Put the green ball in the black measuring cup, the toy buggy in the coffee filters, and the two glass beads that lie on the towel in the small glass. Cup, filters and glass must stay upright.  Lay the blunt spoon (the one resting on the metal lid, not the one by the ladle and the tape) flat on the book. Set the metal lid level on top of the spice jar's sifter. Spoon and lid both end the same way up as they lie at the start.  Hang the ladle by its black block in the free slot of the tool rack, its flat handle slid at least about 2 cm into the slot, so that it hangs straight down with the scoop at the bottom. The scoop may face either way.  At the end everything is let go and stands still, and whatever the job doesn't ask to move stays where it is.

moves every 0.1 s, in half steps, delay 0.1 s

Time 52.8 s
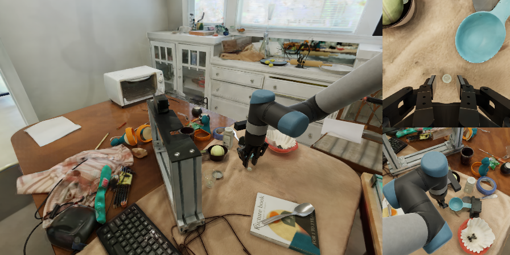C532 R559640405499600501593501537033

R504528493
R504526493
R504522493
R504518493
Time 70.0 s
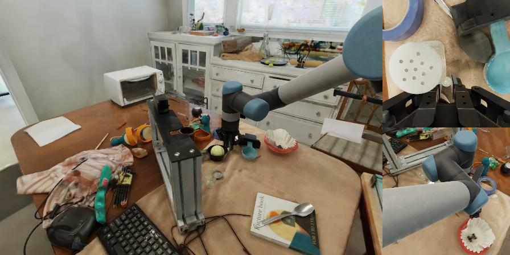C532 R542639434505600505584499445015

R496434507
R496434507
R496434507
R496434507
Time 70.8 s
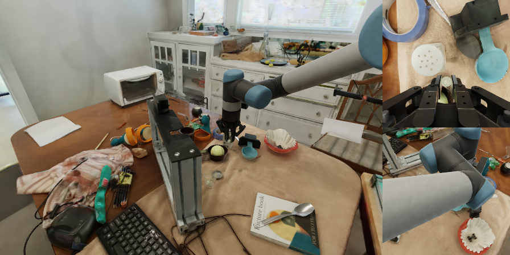C532 R542627434505600505584499445015

R497434505
R497434505
R497434505
R497432505
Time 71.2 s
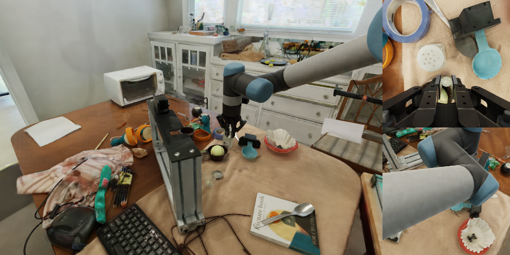C532 R542622434505600505584499445015

R497444505
R497456505
R497468505
R497476505
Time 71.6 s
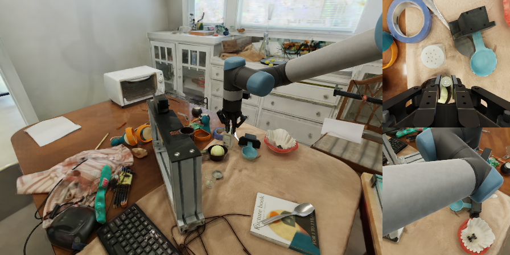C532 R542617434505600505584499445015

R497482505
R498488503
R498494503
hold
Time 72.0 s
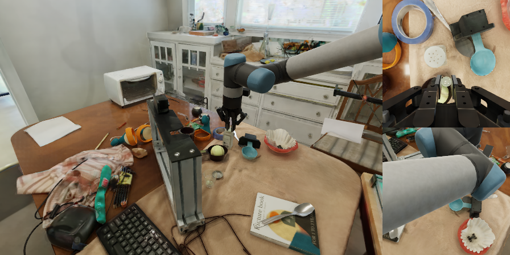C532 R542614435504600506584500445015

hold
R501504498
R501506498
R501506498
R501506498
R501506498
R501506498
R501506498
R460516440497500501490
R382540304494500506490
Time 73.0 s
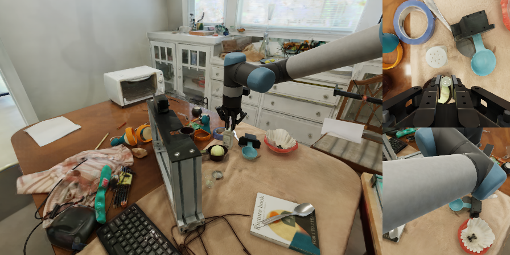C532 R542614435504600506584500445015

R385538307494500506490
R343552194490500508490
R381538253491500506490
R415526312495500504490
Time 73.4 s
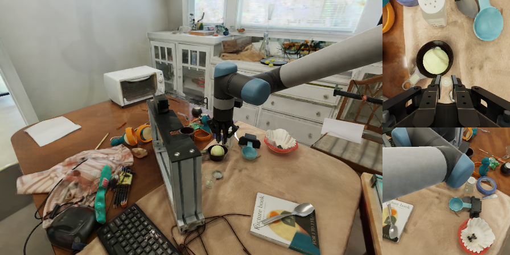C532 R528619412502600503584500445015

R431522320493500503490
R455512375
R468506412
R482500446
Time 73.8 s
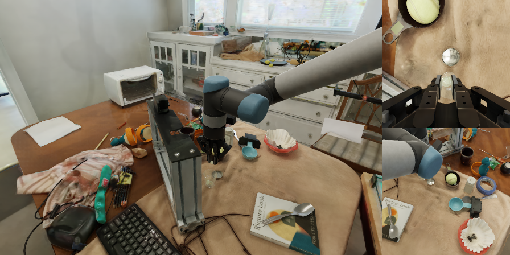C532 R519623390501600500584499445015

R491496473
R496494488
R496494495
R498494499
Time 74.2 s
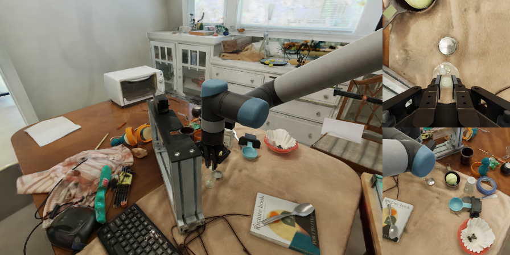C532 R517624385501600499584499445015

R497494501
R499496502
hold
hold
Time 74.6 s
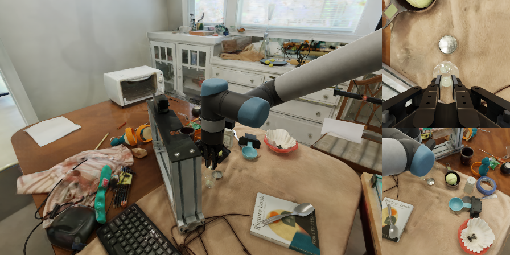C532 R517623384500600500584500445015

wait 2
R501508503
R501516503
R502524501
R502532501
R503538499
R503538499
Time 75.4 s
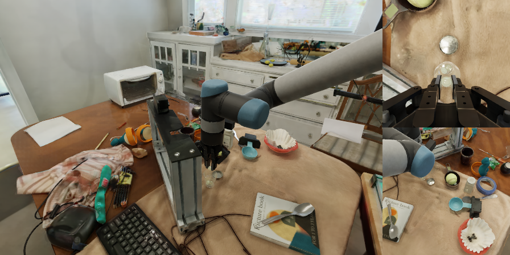C532 R517625385500600500584500445015

R503534499
R503532499
R504530498
R504526498
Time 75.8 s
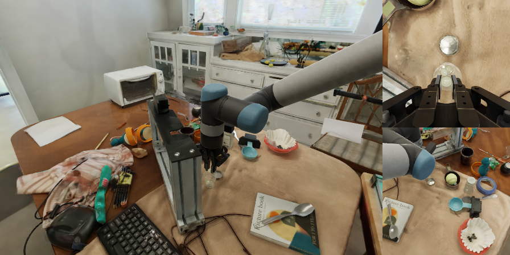C532 R517627385500600500584500445015

R504524498
R504520498500500500514
R504516498500500500507
R504514498500500500507
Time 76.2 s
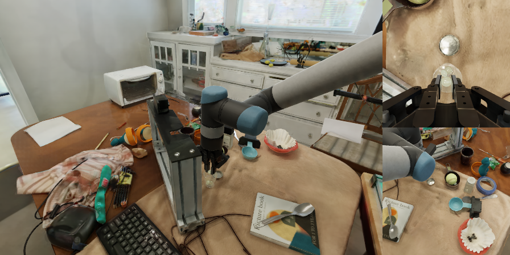C532 R517629385500600500584501445015

R504512498498500499507
R504510498
R503510499
R503508499
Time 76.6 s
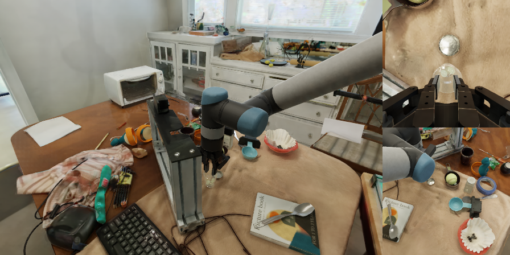C532 R517630385500600500584501445022

R503504499
hold
hold
hold
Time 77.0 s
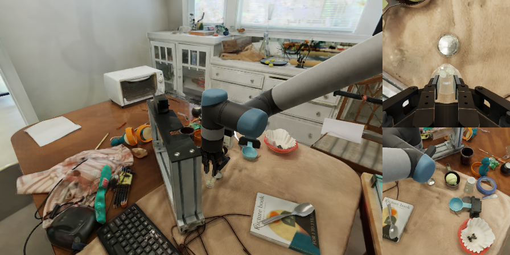C532 R517631384500600499584499445022

hold
R499486502
R499474502
R499464502502500501536
R496452502502500501536
R496458502502500501536
R495466504502500501535
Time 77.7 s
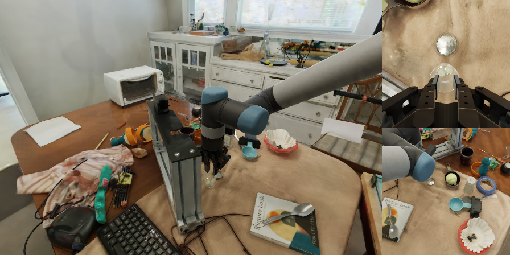C532 R518628384501600499584499445029

R495474504502500501522
R495480504502500501508
R495484504
R495486504
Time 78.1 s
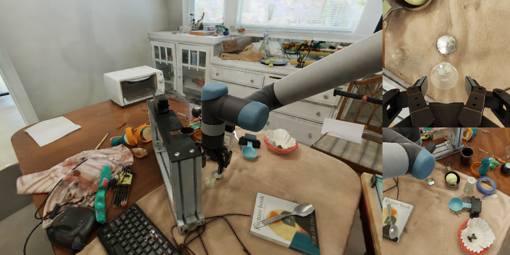C532 R518626384501600499584498445058

R495488504
R496490502
R496494502
hold
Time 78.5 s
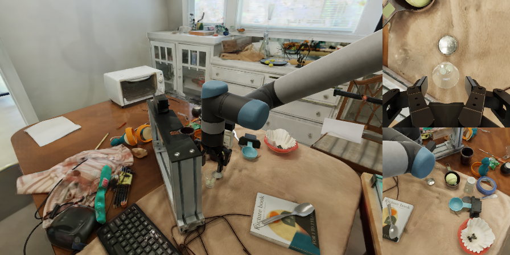C532 R517624385500600500584499445058

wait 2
R501504498
R501504498
R501504498
R501504498
R501504498
R501504498
R501504498
R517524522
R550564564
R567584585
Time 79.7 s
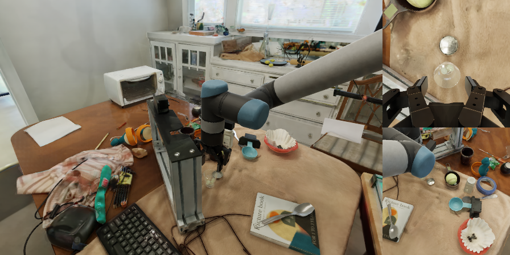C532 R517625385500600500584500445058

R563574577
R548554556
R529532532
R517518518
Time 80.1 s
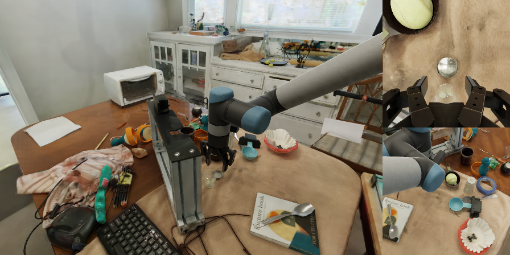C532 R524633394500600500584500446058

R509510508
R507506504
hold
hold
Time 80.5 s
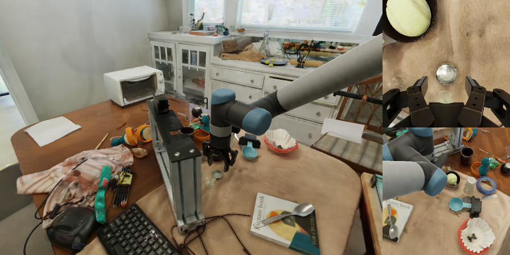C532 R526635396500600500584500445058

R498498499
R497496498
R497496498
R497496498
R497496498
R496496500
R496496500
R497496501
R497496501
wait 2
R499508502
R499520502
R500532500
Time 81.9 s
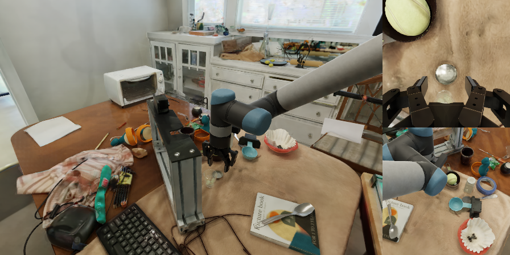C532 R525635395500600500584499445058

R500544500
R502550497
R503554495
R503550495
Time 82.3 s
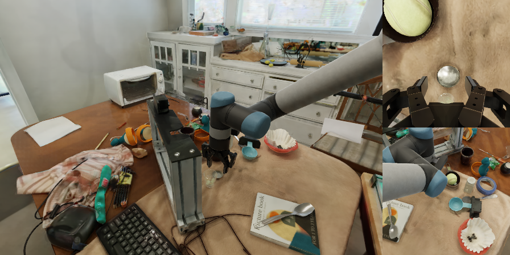C532 R525638396500600500584500445058

R504544493
R506536494
R506530494
R506524494498500499460
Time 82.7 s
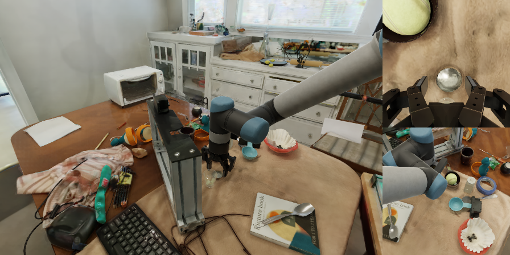C532 R525642396500600500584501445058

R506520494498500499460
R506516494498500499460
R506514494
R506514494498500499460
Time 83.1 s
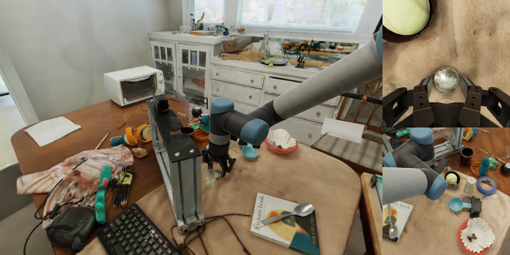C532 R525643396499600501584501445030

R506514494498500499469
R506512494498500499482
R505510496498500499482
R504506498498500499494
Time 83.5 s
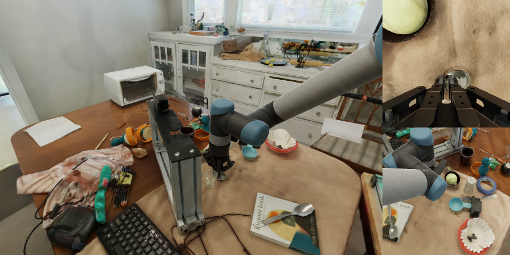C532 R525644396500600500584501445005

R505500496498500499495
R505500496498500499495
R505500496498500499495
R504500498
R504500498
R504500498
R504500498
R504488498
R504476498
R504466498
R503454499
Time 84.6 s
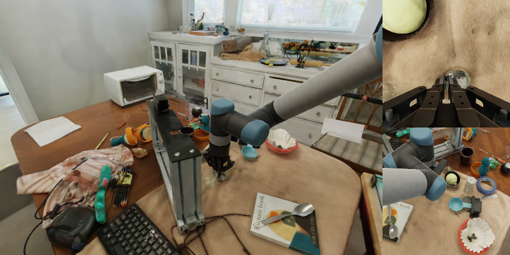C532 R525643395500600500584500445005

R501448503
R500442504
R497440505
R496436507
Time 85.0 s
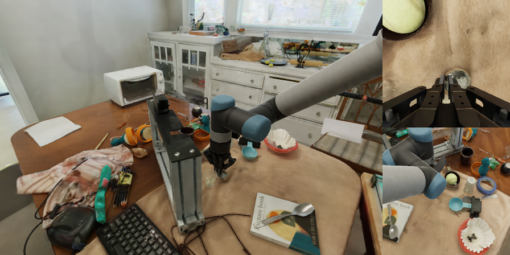C532 R526639394501600499584499445005

R496436507
R496434507
R496434507
R495434508
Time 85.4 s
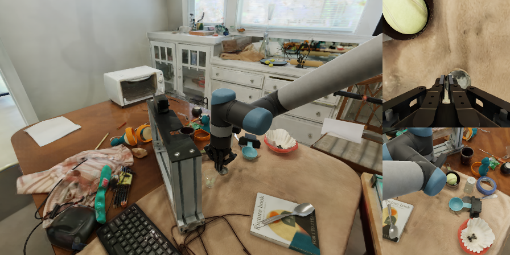C532 R526634394501600499584498445005

R495446508
R495458508
R495468508
R495476508
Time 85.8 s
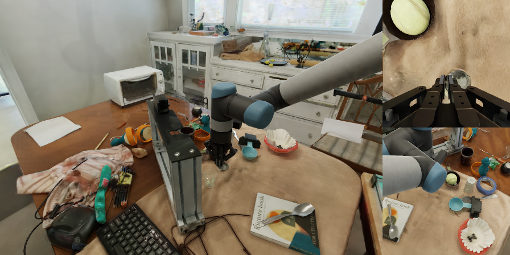C532 R526629394501600499584499445005

R496480507
R497488505
R498494503
hold
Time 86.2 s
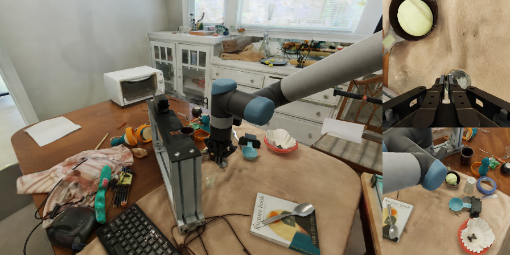C532 R525626395500600500584500445005

hold
R502506501
R503506499
R501506498
R501506498
R501506498
R502506497
R502506497
R502504497
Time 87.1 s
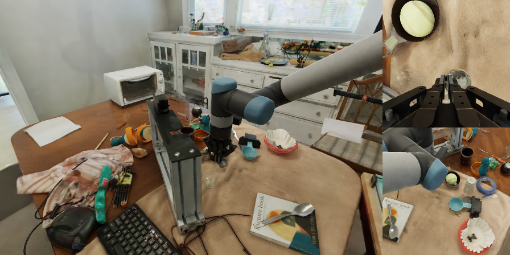C532 R525626396500600500584500445005

hold
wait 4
R500492523
R503474585
R516446666
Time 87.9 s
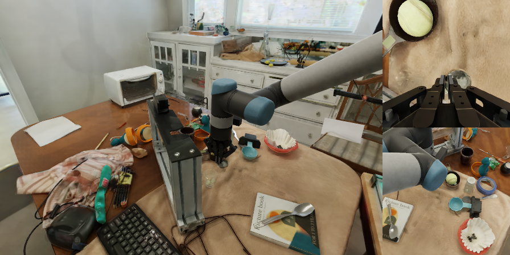C532 R526626396500600499584500445005

R537418743
R534426713
R557414736
R570414728
